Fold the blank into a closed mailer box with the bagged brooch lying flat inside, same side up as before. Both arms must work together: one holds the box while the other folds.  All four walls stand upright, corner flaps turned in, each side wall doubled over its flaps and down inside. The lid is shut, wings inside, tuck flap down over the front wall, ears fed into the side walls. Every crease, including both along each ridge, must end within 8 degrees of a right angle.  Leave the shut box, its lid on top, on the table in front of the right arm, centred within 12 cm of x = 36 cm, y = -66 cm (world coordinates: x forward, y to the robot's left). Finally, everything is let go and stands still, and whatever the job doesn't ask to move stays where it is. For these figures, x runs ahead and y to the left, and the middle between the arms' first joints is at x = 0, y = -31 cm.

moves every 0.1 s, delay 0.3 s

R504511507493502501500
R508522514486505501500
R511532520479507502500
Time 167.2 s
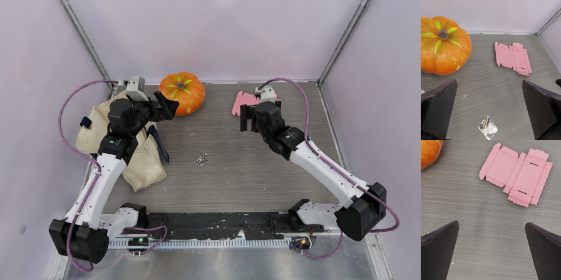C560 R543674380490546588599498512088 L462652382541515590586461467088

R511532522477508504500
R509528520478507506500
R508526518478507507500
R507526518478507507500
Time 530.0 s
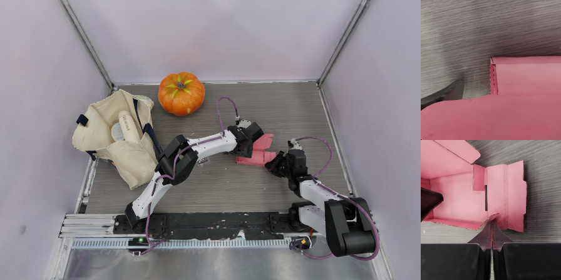C560 R562733356473564571585551486000 L529733371505589546599503485070

R502495507 L496509497
R502496505 L497509497
R499498501 L497509497
R498499499 L497509497
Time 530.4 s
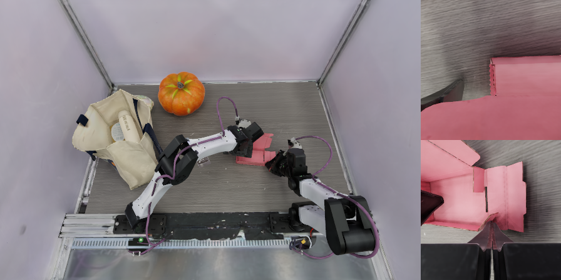C560 R563732358475564572585550485000 L529733371505589546599502485070

R498500499 L497509497
R498500499 L497509497
L497509497
L497509497
L497509497
L497509497
L497509497
R499500502500495500500 L497509497
R500500504500491500500 L497508497
R499500506500492500500 L497509497
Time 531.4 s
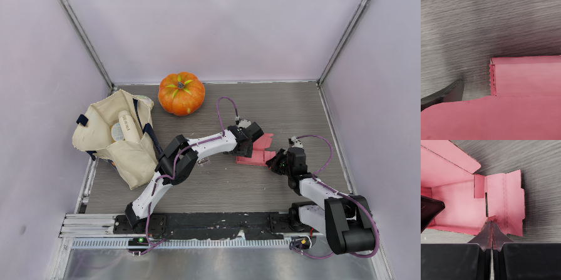C560 R563731359476564573585550485000 L529733371505589546599502485070

R498500507500494500500 L497509497
R495499505501495500500 L497509497
R496499504501497499500 L497509497
R496499503 L497509497
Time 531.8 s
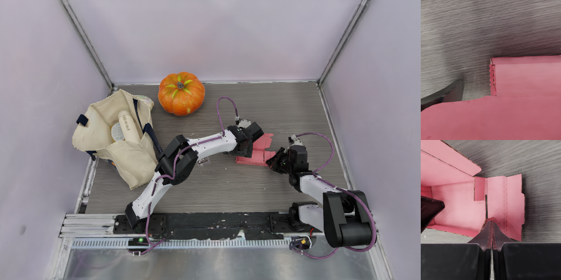C560 R564731360472564571586550488000 L529733371505589546599502485070

R496499503 L497509497
R499496503502499497500 L497509497
R504492503502500495500 L497509497
R503485506503501491500 L497509497
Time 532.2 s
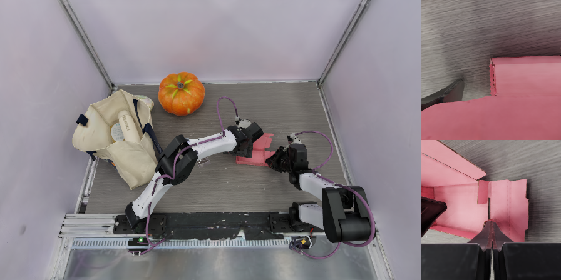C560 R562731361470564571586551491000 L529733371505589546599502485070

R501480508502502488500 L497509497
R500487505500502489500 L497509497
R504498499498503491500 L497509497
R509509493495504493500 L497509497
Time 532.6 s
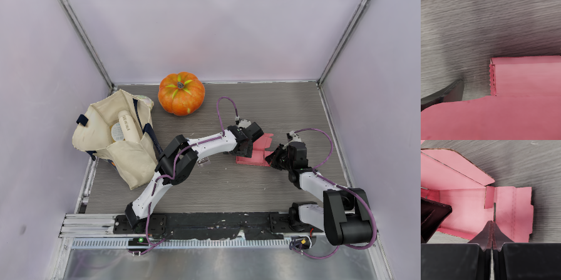C560 R561726364472561574588548494000 L529733371505589546599502485070

R509512491495503495500 L497509497
R506509492496502496500 L497508497
R505507494497501497500 L497509497
R504506495498501497500 L497509497
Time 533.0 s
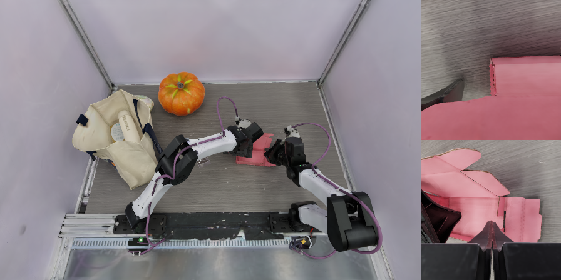C560 R561723366475562574590544494000 L529733371505589546599502485070

R503505496 L497509497
R501504497 L497509497
R500503497 L497509497
R500503497 L497509497
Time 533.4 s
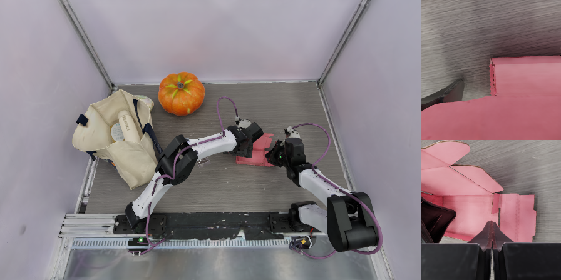C560 R562724365477564573591542492000 L529733371505589546599502485070

R500503497 L497509497
R500504497 L497509497
R500504498 L497509497
R500502499 L497509497
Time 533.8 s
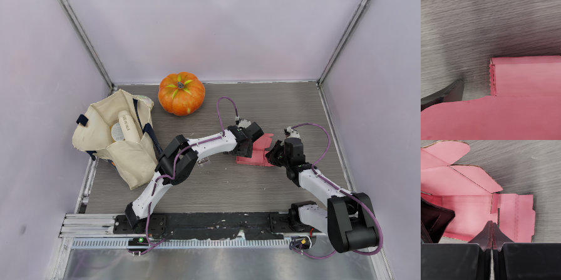C560 R562724365478564574591541492000 L529733371505589546599502485070

L497509497
L497509497
L497509497
R492499508500500498500 L497509497
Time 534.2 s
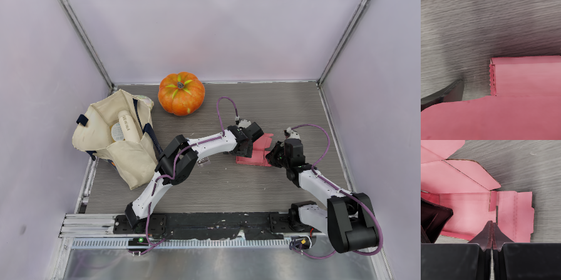C560 R562725364478565573591540491000 L529733371505589546599502485070

R485498515501500495500 L497509497
R485496516502500495500 L497509497
R486491523505502495500 L497509497
R488489526507504496500 L497509497
R490491523506504497500 L497509497
R493492521507504499500 L497509497
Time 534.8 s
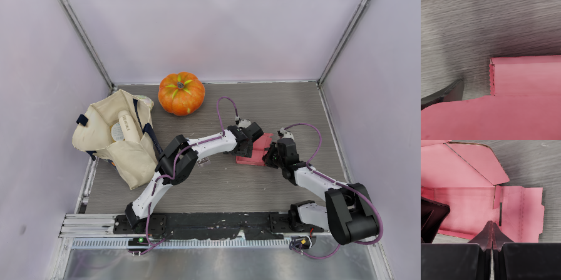C560 R559728364480568570594535493000 L529733372505589546599503485070

R498491520507505500500 L497509497
R498493519507504501500 L497509497
R498497516505503501500 L497509496
R497496514505503501500 L497509496
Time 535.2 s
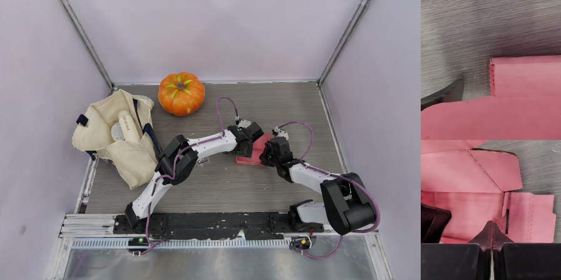C560 R556730366483569570595530493000 L529733372505589546599503485070

R499494512505502501500 L497509497
R501492511505502501500 L497509497
R504492509504502500500 L497509497
R506493508503502500500 L497509496
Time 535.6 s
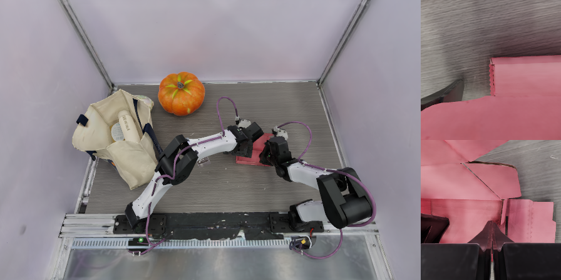C560 R557731368485568572595529493000 L529733372505589546599503485070

R505494507503502500500 L497509497
R504494507503502500500 L497509497
R502494506503501500500 L497509497
R502494506503501500500 L497509497
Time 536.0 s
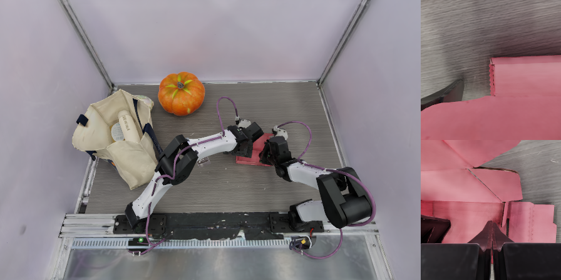C560 R557731369485567572595529493000 L529733372505589546599503485070

R502494506503501500500 L497509497
R502494506503501500500 L497509497
R501494506 L497509496
R501495504 L497509497
R500496503 L497509497
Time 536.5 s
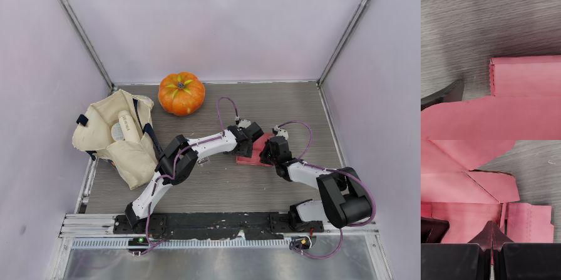C560 R557731369485567573595529493000 L529733372505589546599503485070

R500496503 L497509497
R500498502 L497509497
L497509497
L497509496
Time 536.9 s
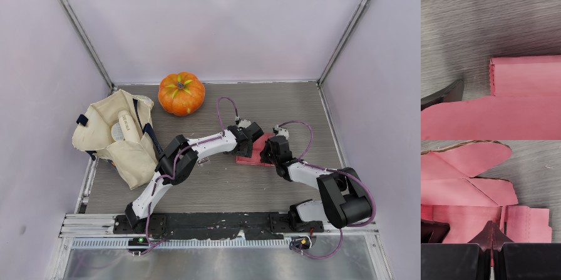C560 R557730370486566574595529493000 L529733372505589546599503485070

L497509497
R501499500 L497509497
L497509496
L497509496
L497509496
L497509497
L497509497
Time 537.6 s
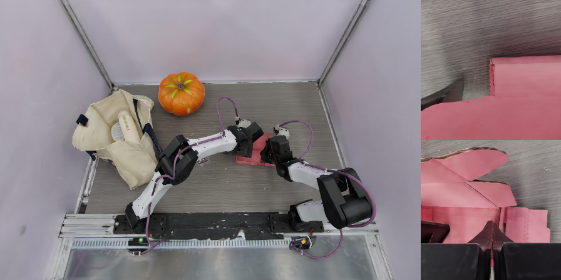C560 R558730370486565575595529492000 L529733372505589546599503485070

L497509497
L497509497
L497509497
R498499499 L497509496
R496498499 L497509496
R497491498498500502500 L497509497
R498484497497500504500 L497509497
R509483494497499510500 L497509496
R520486490496499516500 L497508497
R532498485495498519500 L497509497
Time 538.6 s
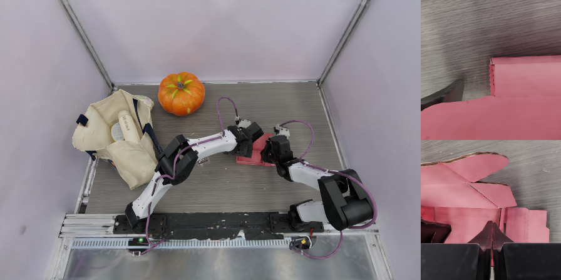C560 R558728370486565575595529492000 L529733372505589546599503485070

R530509480493495518500 L497509497
R518518475492491516500 L497509497
R507521476492489514500 L497509497
R500520479494489512500 L497509497
